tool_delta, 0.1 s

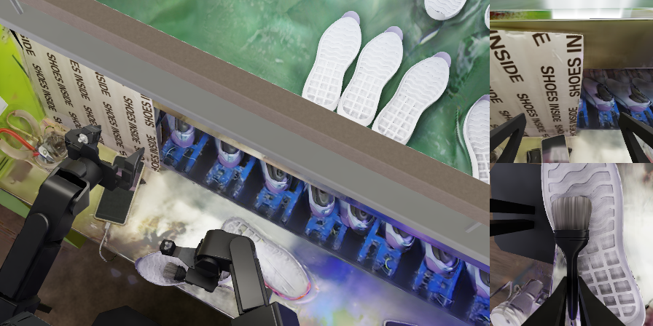R -99 1223 215, -24 96 -16, 30 23 92, 12. L -250 982 441, 43 41 81, 88 1 -47, 99. Camera 1264, 0 93 37, 100 0 0

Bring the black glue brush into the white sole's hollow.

R500512489497499500488
